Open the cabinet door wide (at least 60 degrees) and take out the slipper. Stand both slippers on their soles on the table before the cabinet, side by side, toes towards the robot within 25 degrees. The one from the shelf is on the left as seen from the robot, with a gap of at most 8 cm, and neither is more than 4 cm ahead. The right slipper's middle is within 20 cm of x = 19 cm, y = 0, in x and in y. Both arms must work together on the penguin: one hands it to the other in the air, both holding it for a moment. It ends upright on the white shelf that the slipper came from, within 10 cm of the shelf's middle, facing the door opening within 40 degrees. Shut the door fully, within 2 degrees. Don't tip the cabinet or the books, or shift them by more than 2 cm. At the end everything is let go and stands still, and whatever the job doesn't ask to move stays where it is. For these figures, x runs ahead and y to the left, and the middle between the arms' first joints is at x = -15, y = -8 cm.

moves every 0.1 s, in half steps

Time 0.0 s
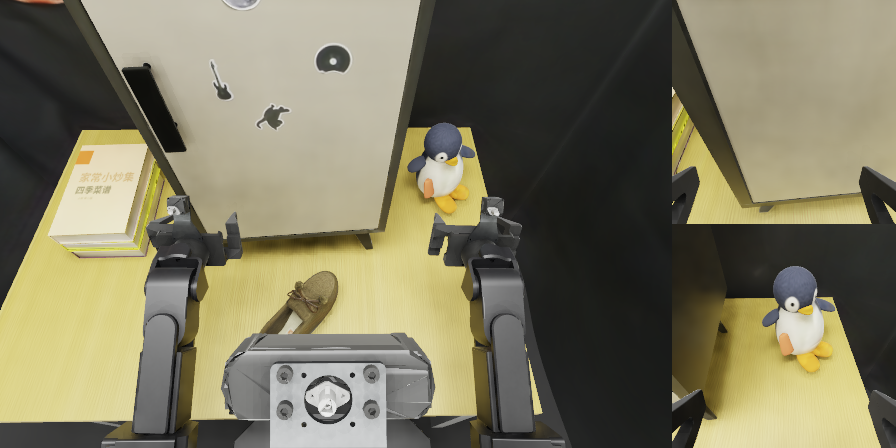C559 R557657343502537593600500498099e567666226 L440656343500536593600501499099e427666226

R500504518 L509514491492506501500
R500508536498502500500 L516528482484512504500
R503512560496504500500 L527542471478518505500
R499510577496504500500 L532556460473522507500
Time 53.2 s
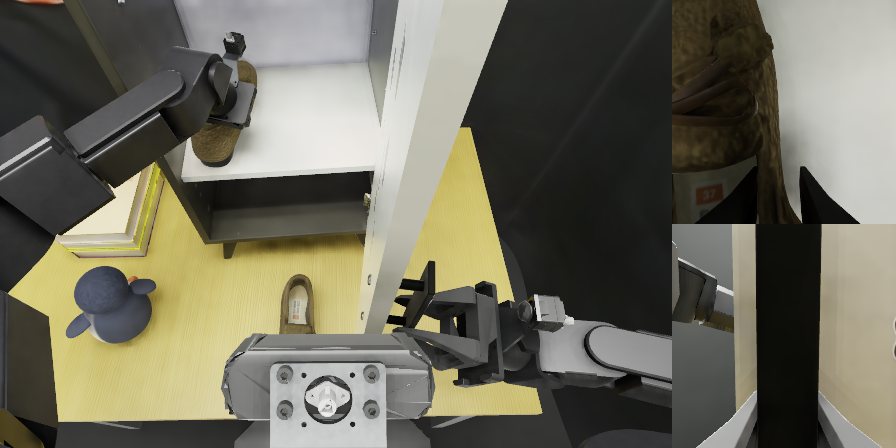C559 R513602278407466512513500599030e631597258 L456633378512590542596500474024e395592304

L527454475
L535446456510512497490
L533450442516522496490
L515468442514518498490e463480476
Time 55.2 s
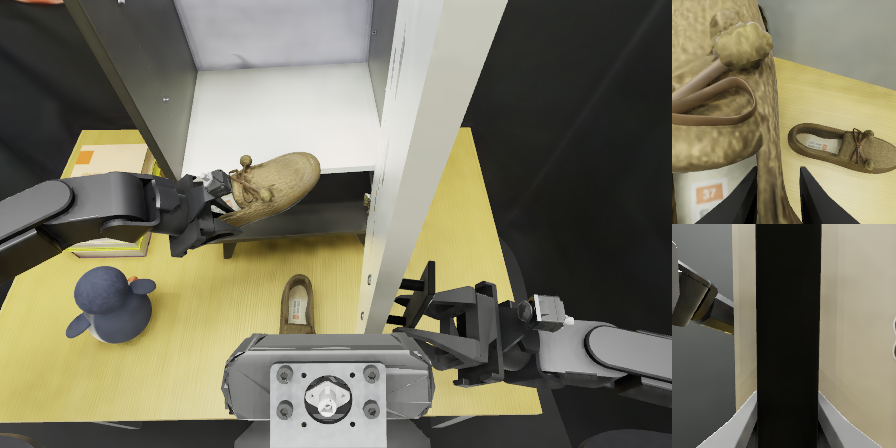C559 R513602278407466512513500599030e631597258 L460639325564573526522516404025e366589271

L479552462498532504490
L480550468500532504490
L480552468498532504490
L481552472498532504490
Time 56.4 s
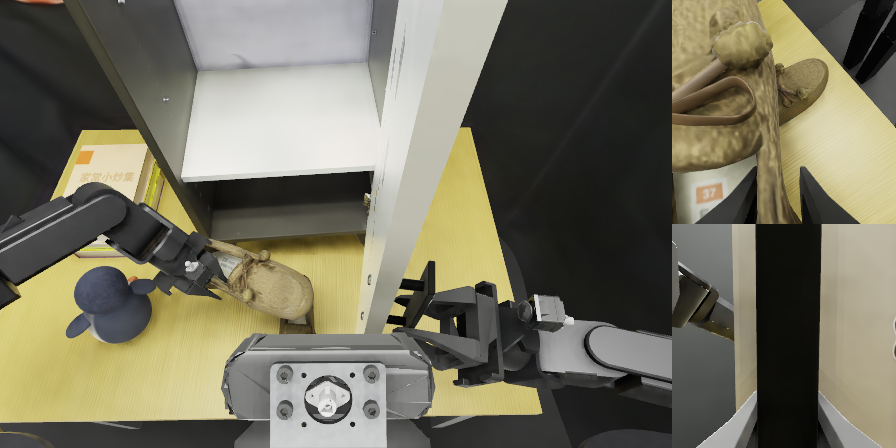C559 R513602278407466512513500599030e631597258 L450666309556580477442518420025e373598278

L498548480498536504490
L498550480499538506490
L497546488501538506490
L494540499503536506490
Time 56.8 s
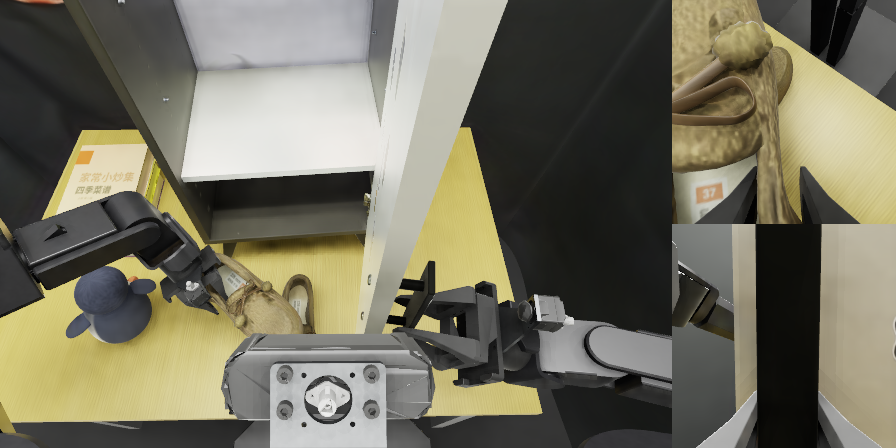C559 R513602278407466512513500599030e631597258 L448676306544582464422515439025e378599285

L490544499503536508490
L488550499503538510490
L488550503503538510490
L487550510503536510490
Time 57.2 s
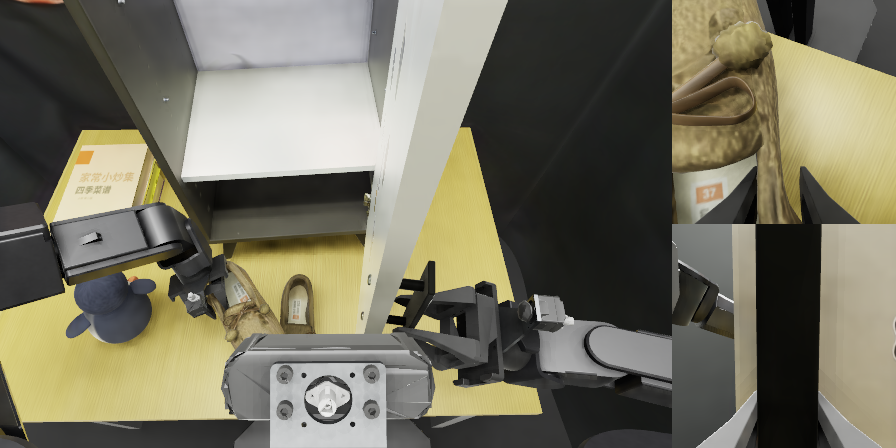C559 R513602278407466512513500599030e631597258 L445686306528586457408512464025e385598293

L483550512503536510490
L480554516505536511490
L479556523505536511490
L479558529505534511490
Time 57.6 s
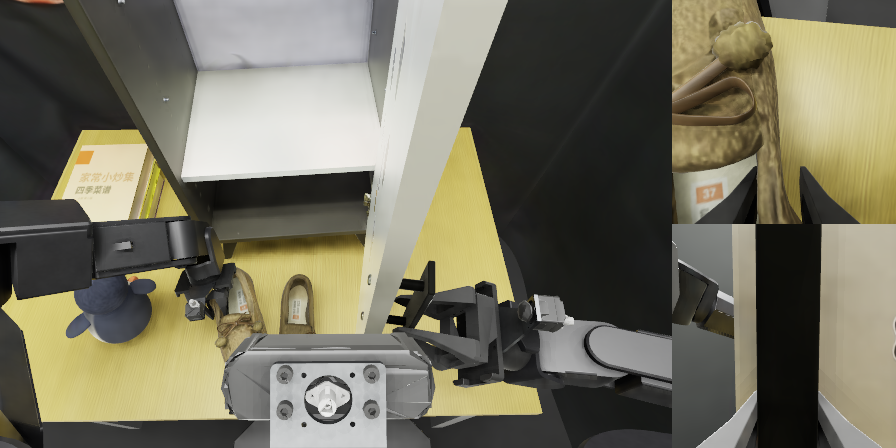C559 R513602278407466512513500599030e631597258 L441697309510589455401506490025e393599300

L478558533507530511490
L483542524505520507490
L489538513501508506490
L495540505498504504490
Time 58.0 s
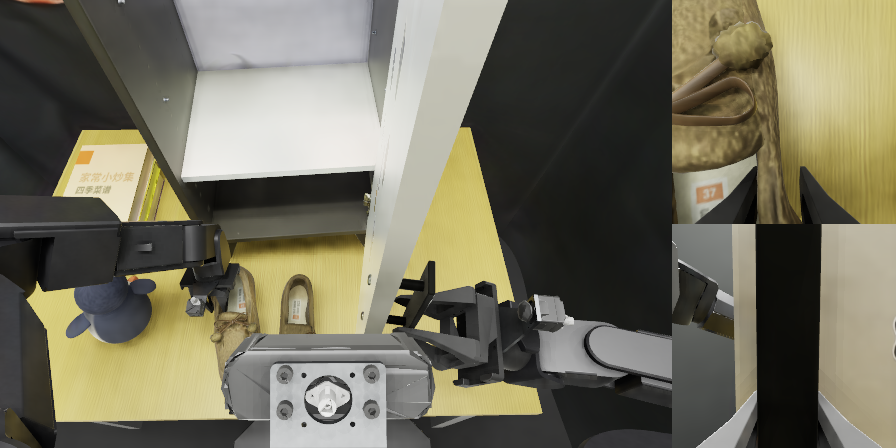C559 R513602278407466512513500599030e631597258 L438704315501591458400502502025e400602304

L500542500498504502490
L499542488e511538493
L497536488498504502490e507534491
L503528490
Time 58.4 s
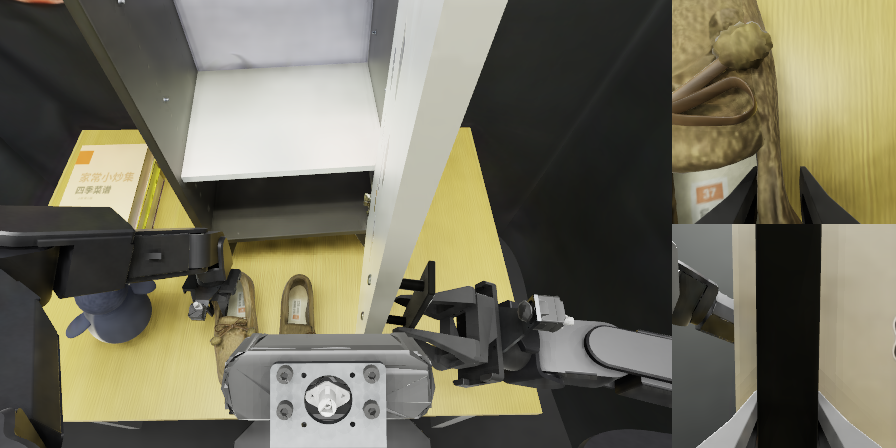C559 R513602278407466512513500599030e631597258 L436711314498590457400500504025e402606304

L508520497
L510520499
L507524493498504500490
L505526491
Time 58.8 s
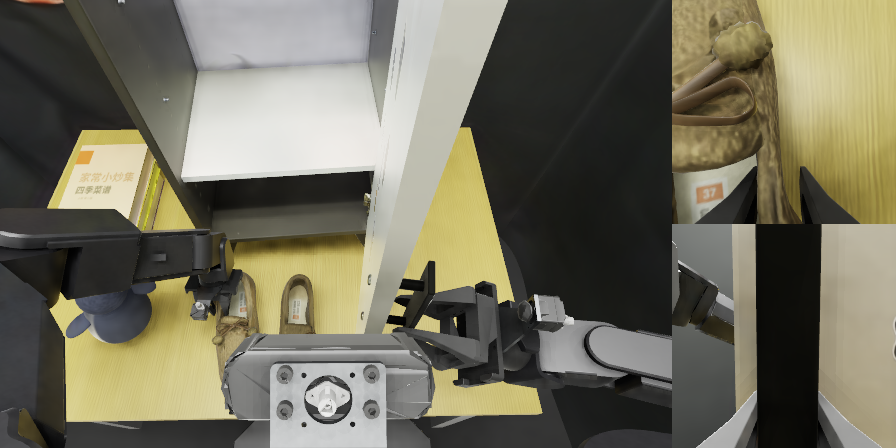C559 R513602278407466512513500599030e631597258 L436713316498591458400500505025e404608304

L505518491
L505512489
L503510490
L503510490
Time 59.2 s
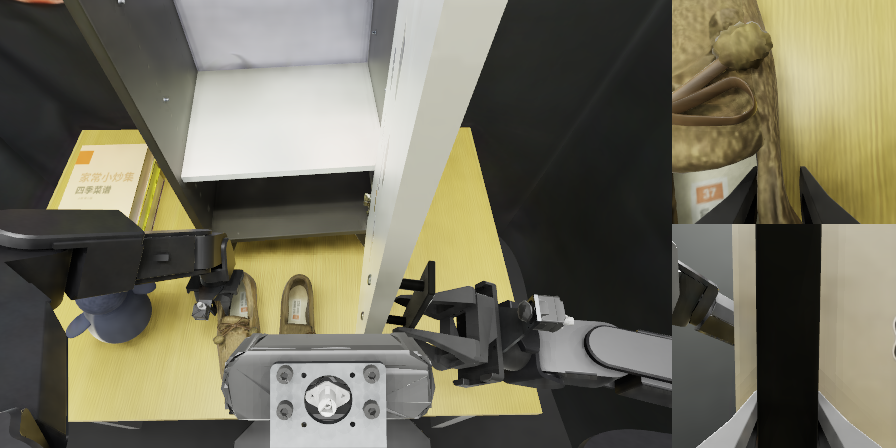C559 R513602278407466512513500599030e631597258 L437714316498591458400500505025e404609304

L505510487
L505510487
L507508489
L504504496
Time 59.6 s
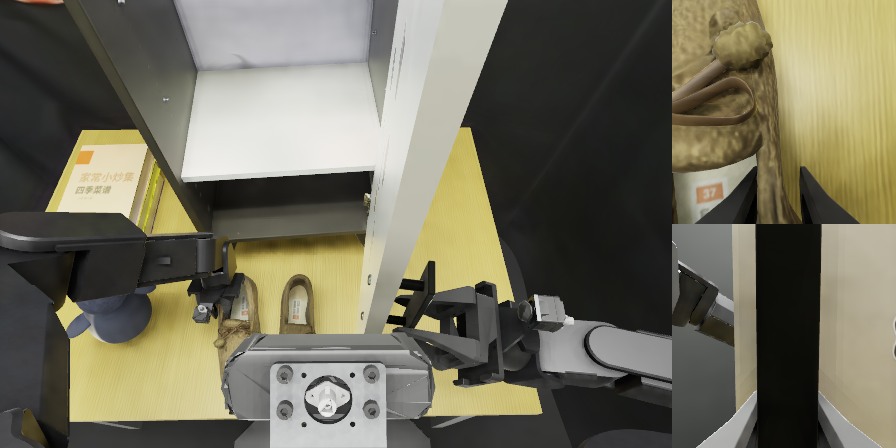C559 R513602278407466512513500599030e631597258 L437715315498590457400500505024e405610304

hold
hold
hold
L500500500500500500530
L500500500500500500530
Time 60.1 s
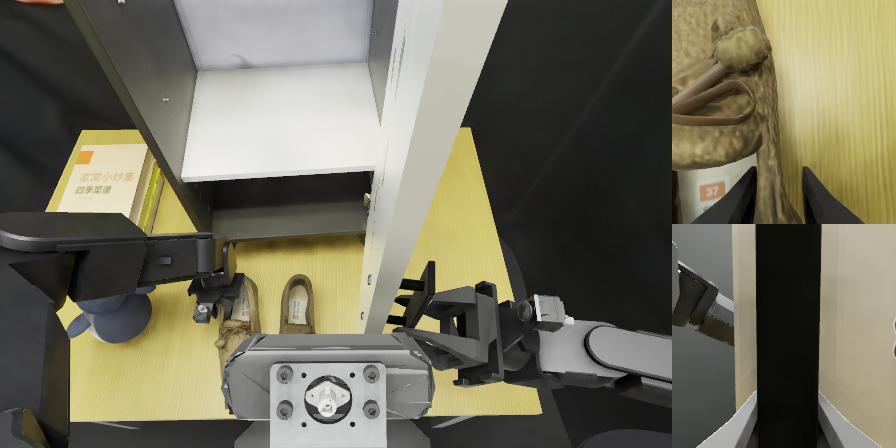C559 R513602278407466512513500599030e631597258 L437715315498590457400500506038e405610304

L500500500502500500526
L500500500502500500506
hold
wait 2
L500478502
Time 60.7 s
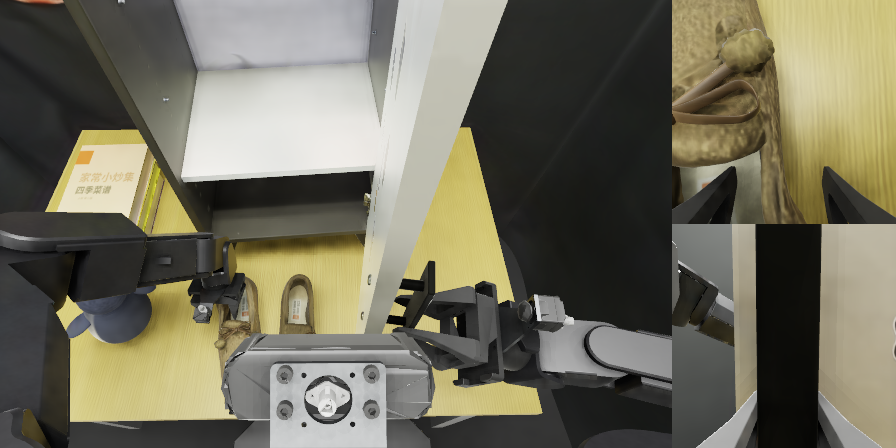C559 R513602278407466512513500599030e631597258 L437715314497590457400500506053e404609304

L500456504
L497422512
L493398527504496500500
L482388516506488497500
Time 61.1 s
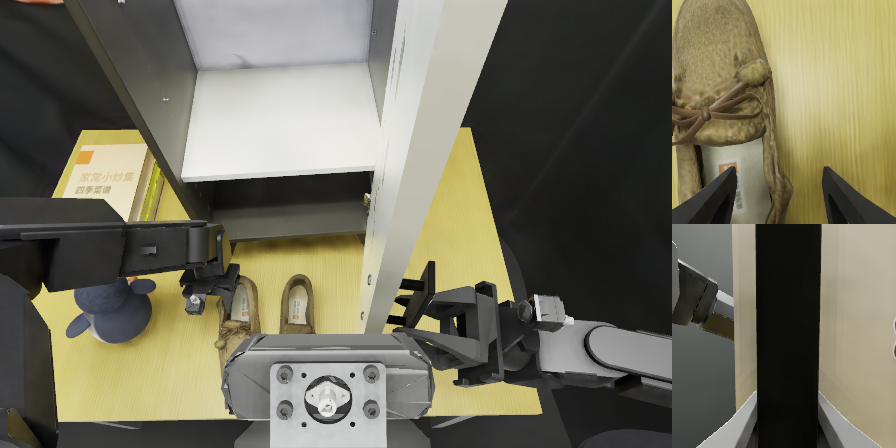C559 R513602278407466512513500599030e631597258 L436702315497590457400498504053e398601303

L471390497506478497500
L454394489502472498500
L451396498500470496500
L445400513498468496500
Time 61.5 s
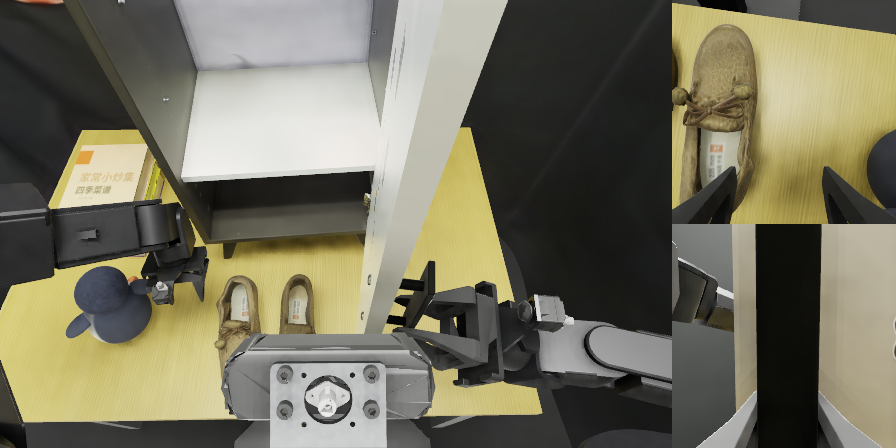C559 R513602278407466512513500599030e631597258 L426683312505590456401498484053e385588296

L436404522497466494500
L425416533497464494500
L418424538495462495500
L421440544498466496500
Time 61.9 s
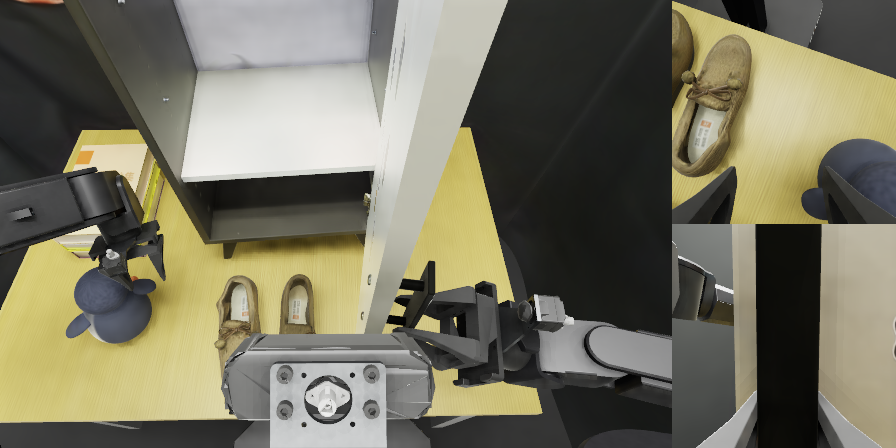C559 R513602278407466512513500599030e631597258 L413668316518586453407500463053e376579288

L425452543500470498500
L434460538498472496500
L430466536500472496500
L424470537500470498500e497470494
